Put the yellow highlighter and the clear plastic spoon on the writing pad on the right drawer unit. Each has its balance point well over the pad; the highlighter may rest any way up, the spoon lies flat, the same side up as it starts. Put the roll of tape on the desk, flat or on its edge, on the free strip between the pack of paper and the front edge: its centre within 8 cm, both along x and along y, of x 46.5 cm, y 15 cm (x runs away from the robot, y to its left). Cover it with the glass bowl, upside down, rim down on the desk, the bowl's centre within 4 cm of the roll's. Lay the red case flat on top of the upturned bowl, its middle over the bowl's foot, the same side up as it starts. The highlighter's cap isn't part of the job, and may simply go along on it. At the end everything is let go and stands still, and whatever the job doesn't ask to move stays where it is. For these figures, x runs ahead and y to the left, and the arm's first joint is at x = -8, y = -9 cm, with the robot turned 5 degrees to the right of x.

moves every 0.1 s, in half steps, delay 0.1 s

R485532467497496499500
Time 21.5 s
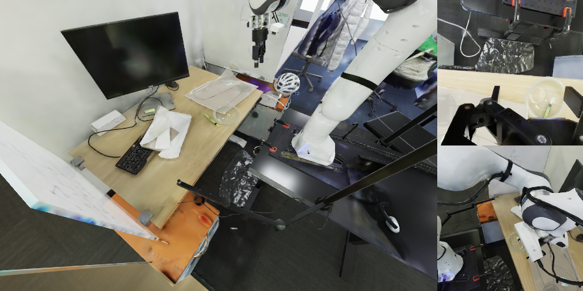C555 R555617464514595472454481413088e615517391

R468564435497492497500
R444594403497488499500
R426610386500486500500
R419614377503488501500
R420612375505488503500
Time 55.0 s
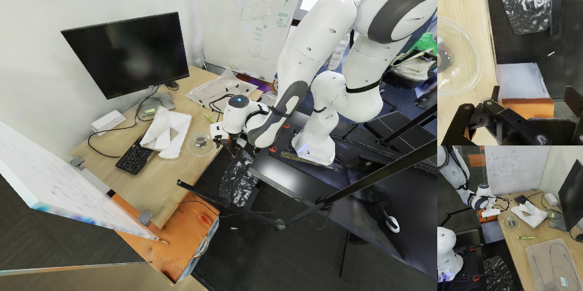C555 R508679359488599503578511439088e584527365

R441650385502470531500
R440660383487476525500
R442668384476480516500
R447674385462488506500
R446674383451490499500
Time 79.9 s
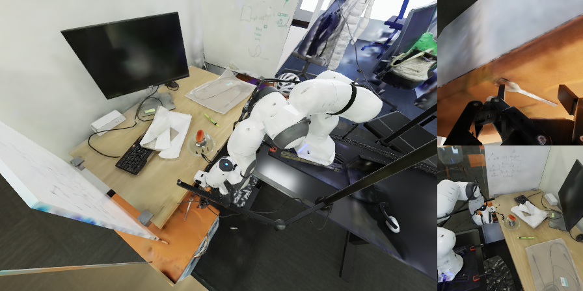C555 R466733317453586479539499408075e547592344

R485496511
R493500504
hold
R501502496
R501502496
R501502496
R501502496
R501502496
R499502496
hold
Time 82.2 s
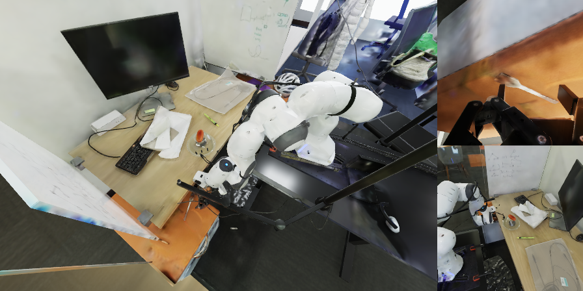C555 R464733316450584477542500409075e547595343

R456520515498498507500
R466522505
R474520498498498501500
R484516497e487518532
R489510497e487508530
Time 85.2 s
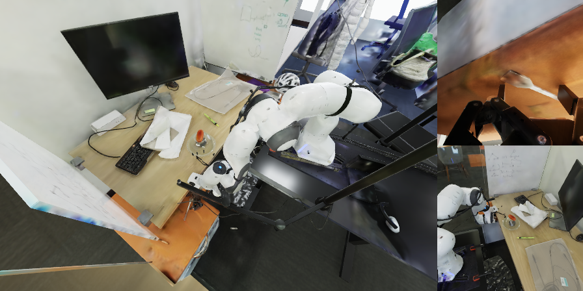C555 R457738316450584478539500408075e545601348

hold
hold
hold
R502498499
R503498497
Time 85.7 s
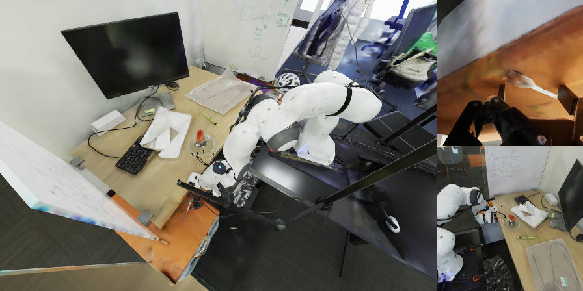C555 R456738316450584479538500408075e545601347

R503498497
R503498497500500500460
R502498499500500500460
R503498501500500500460
R505502503499500498460
R508504504501500497460
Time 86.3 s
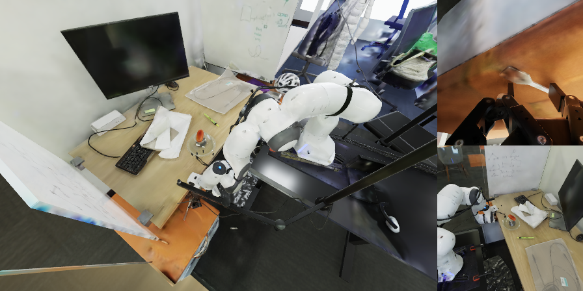C555 R456736315449584479538500408049e545600347

R510508505501500497460
R510510505501500497466
R515516506501500497475
R513516506501500497485
R512516504501500497495
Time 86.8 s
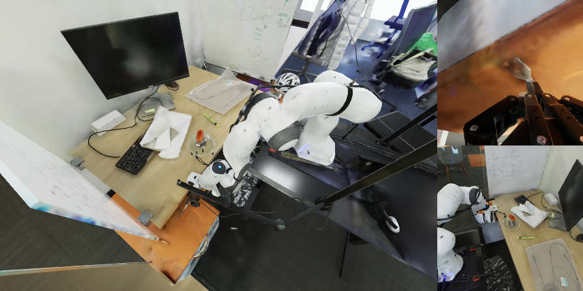C555 R455735315449583479538500408003e545599347

R510514505
R510510505
R520506510
R530502513503500495500
R551494519
R568488520501500497500
R558488515
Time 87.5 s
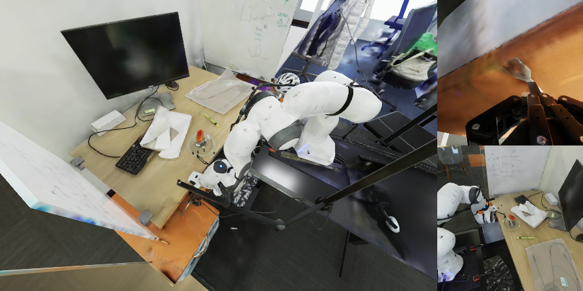C555 R459735317450584479538500408000e546597347

R540488508
R520488502
R506488500
R499488498
R495488497
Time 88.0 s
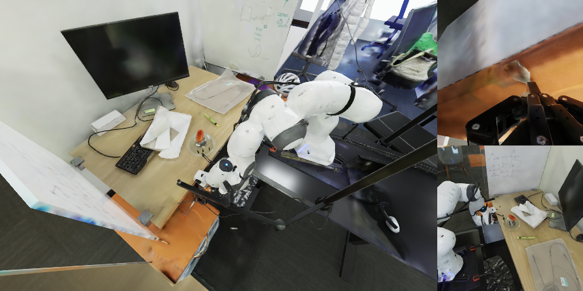C555 R466735319452585480538500408000e547594344

R494488496
R492488496
R492488494
R492490494
R494492496
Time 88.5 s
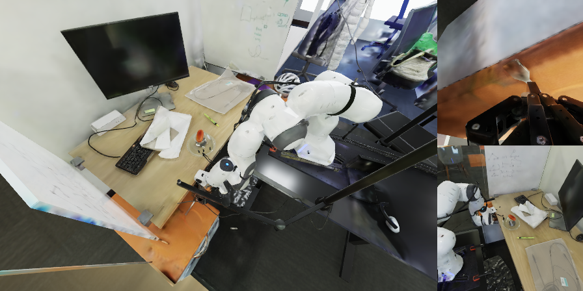C555 R466735319451585480538500408000e547594344

R495496497
hold
hold
hold
hold
R503496509501494497526
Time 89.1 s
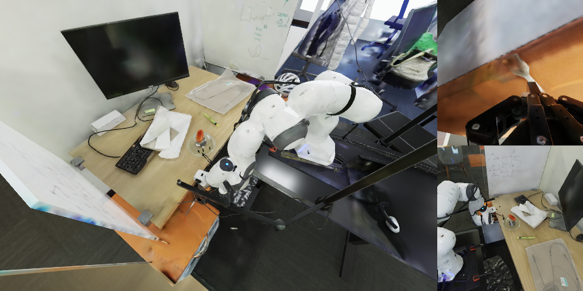C555 R465734318450584479538500408000e547593344

R507490521504488492526
R520496534506484485540
R527502548508482480540
R528506546508486480535
R525508536506488485525
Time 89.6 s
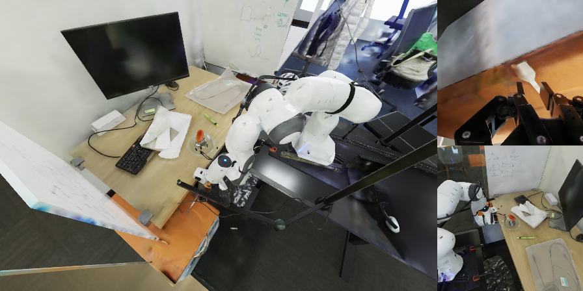C555 R467734322456587479543500410034e545591349

R516514516505490490517
R508520499504490492508
R503522491503492495500
R497520491503492497500
R492518494502494499500
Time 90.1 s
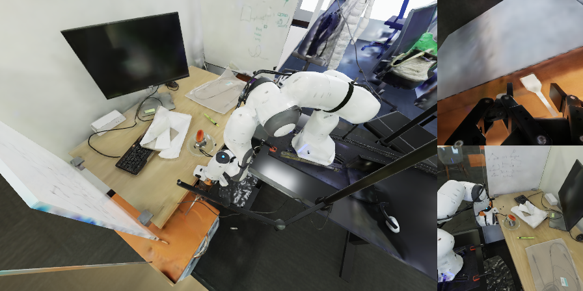C555 R469735326460589479545499411056e543590354

R491518497502494499500
R489516497502494499500
R489516497502494499500
R489516497502494499500
R489516497502494499500
R491514497
R491512499
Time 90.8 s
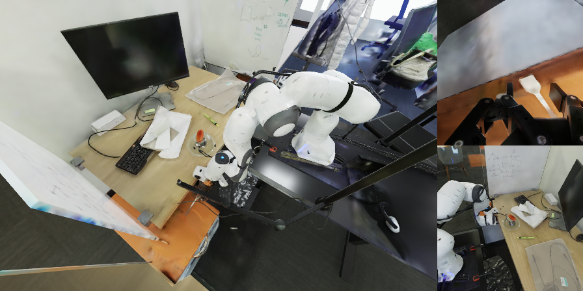C555 R469736325461590479546500411056e543590355

R496508499
R498504501
R502504499
R504504501
R504504501
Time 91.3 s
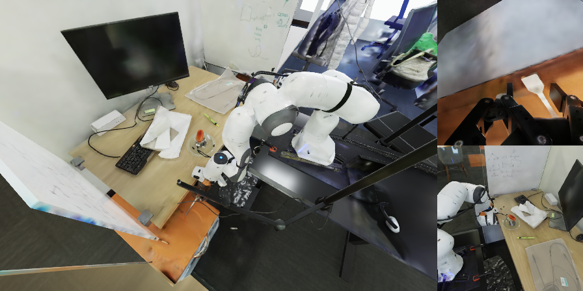C555 R468737325461590478548500412056e542592356

R504504501
R504504501
R504504501
R504504501
R504504501
R504504501
R504504501502500499460
R504504501502500499460
R504504501502500499460
R507502508502500499460
R507500515504502499466
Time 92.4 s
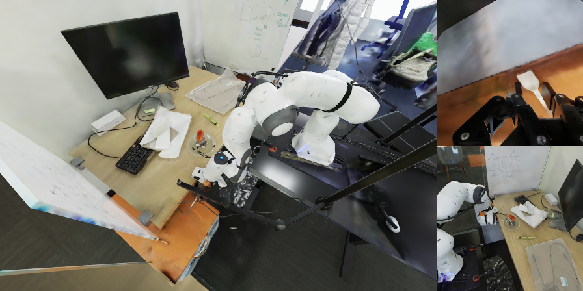C555 R468736324461589477548499412030e542591356

R510496511503502497475
R509490509504502499476
R508486510504502499476
R515476508
R520466504
R530458496
R540450487e518438471
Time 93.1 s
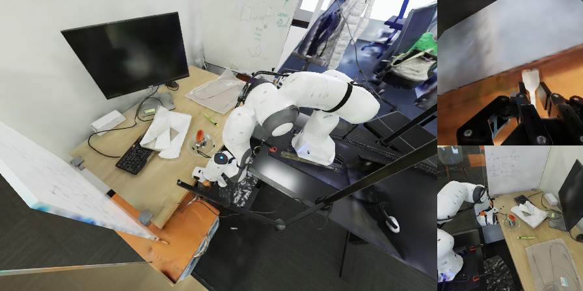C555 R468736324461589478549499413024e543591355

R541446478
R540442474
R529442480
R516446492
R506450504
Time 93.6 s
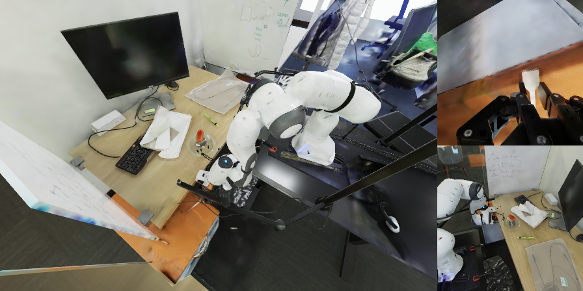C555 R475735319463590479549500413024e545587350

R499454511
R497456511
R499462509
R504474507
R508486504
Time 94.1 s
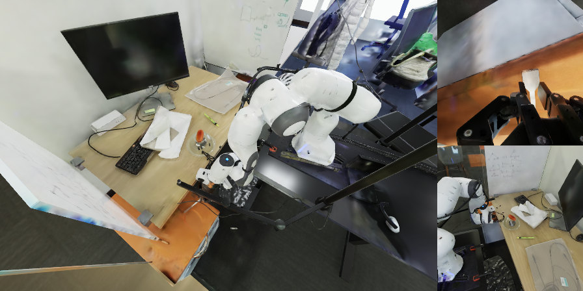C555 R474730319461590479548500412024e546583350

R506496500
R504504499
R499506498
R497506499
R496506499
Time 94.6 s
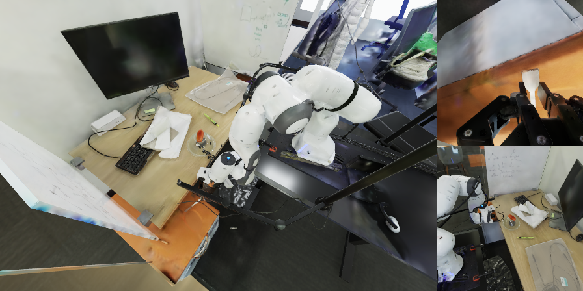C555 R476728320461590479548500412024e546580351

R496506499
R495506497
R495506497
R495506497
R495506497
R511474509498496494490
R527442518496492489490
R559418544497482480490
R589398570499478471490
R606384596501472472490
R613376610501470477490
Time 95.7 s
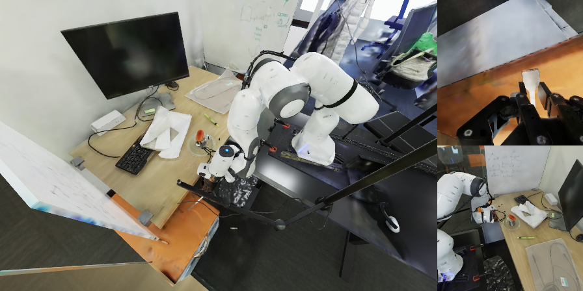C555 R481722324469592474554494416024e545573363

R611380617501470483490
R607386618501472489490
R596394618501474496490
R589402616502478499490
R583408616503482501490
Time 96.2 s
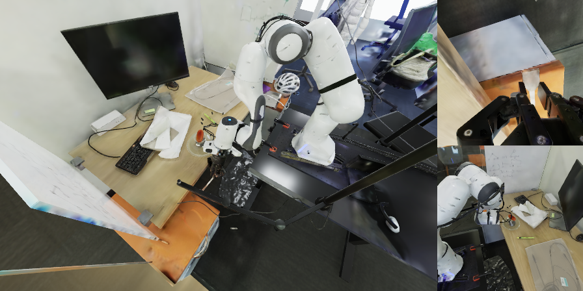C555 R494704344480592467565488425024e554556399

R577414618503486503490
R573420619504490505490
R573426623504492507490
R574434627504496507490
R577438630504498507490
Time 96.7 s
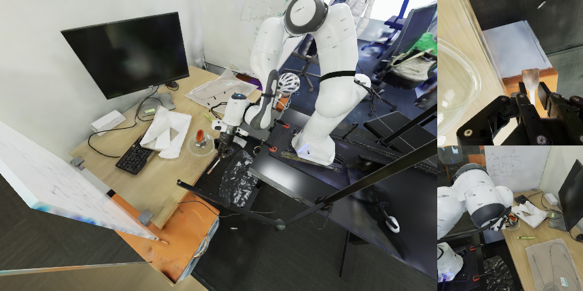C555 R503690366477590464568489428024e575548424

R580446640506504506490
R584454645506508506490e668464549
R589464654508514504490
R595472658509518501490
R600478661508524499490
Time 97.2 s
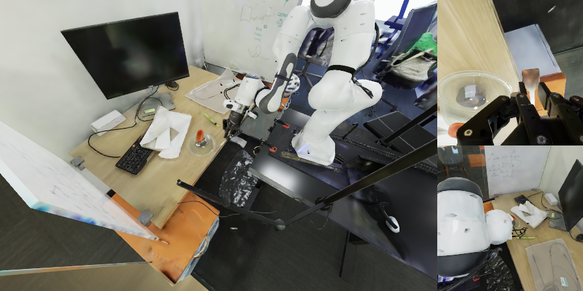C555 R513682394468588465563493423024e604545439

R602482662508528497490
R606488659508532497490
R604490655505534496490
R606494648505534496490
R606494646503536497490
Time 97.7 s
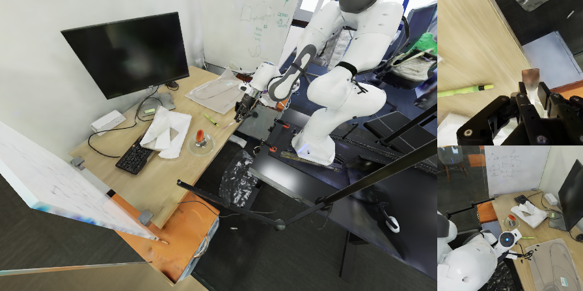C555 R529679427459588476543496410024e633544439

R606496642502536499490
R608496641502538499490
R607496644503538501490
R608494645501538502490
R608496645501538504490
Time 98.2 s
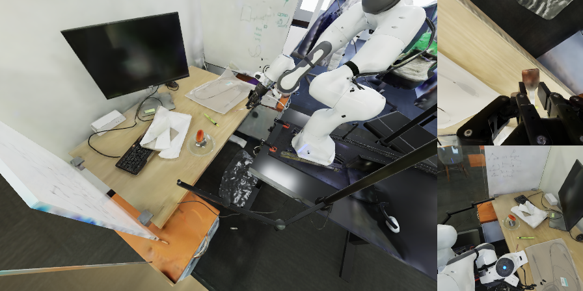C555 R549679456453588491517498401024e653545433

R609496643501538504490
R611496642502538506490
R612500640502536506490
R616504640500536506490
R620508639501536508490
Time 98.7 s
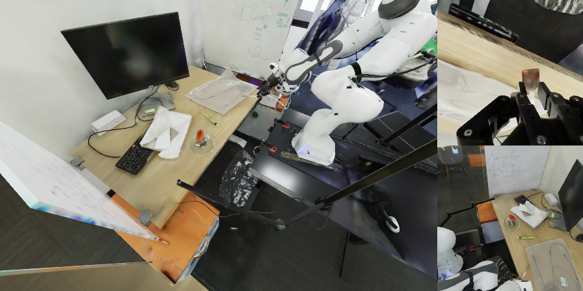C555 R571678485449586506489501401024e668550426

R622514639501534508490
R624520638501534508490e554562492
R623532636501532508490e547568501
R623540634500530506490
R618560627497524505490
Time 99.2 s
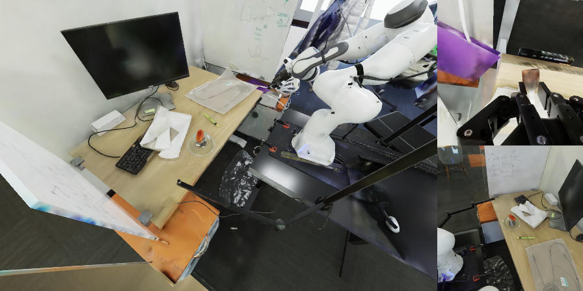C555 R595681511448583521464501407024e678560424

R615576624497520503490
R604598617496516499490
R594616612494512496490
R578626602493506492490
R568630596494504489490
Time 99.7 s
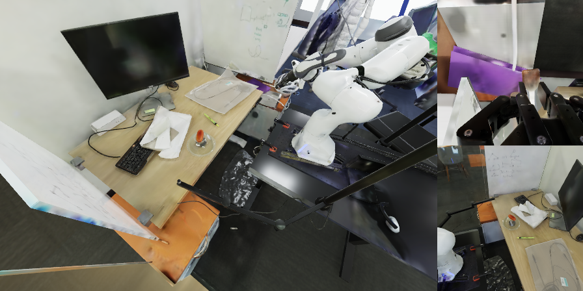C555 R617696531452583527450500413024e682576428

R556636587494500487490
R549644577493498485490e444606573
R535638560493494485490e442600566
R525630549493494485490
R514600535494494489490
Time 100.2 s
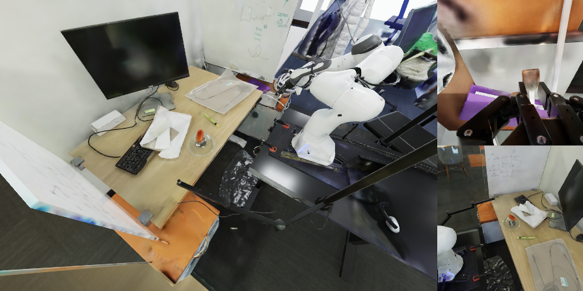C555 R626722543458587525449499414024e676594439

R513574527495494491490
R513548521497494492490
R516530516498496494490
R517514513498496494490
R515508508496496495490
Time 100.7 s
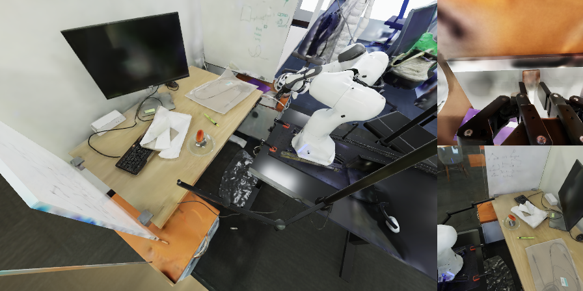C555 R625734545460589523450500413023e670604444

R515508506496496495490
R515508506
R514508504
R514510504
R512508504
